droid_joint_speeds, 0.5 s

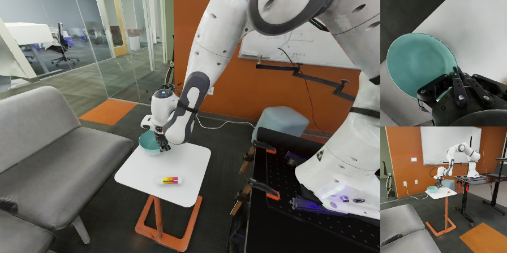R joints 3 54 -4 -107 -9 170 -51, 628 -3 54, 14 -8 -99, -86 49 -16, 4. Camera 318 419 608, 28 -74 -61, -92 -39 5

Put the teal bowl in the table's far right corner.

[0.00, 0.00, 0.00, 0.00, 0.00, 0.00, 0.00, 1.00]
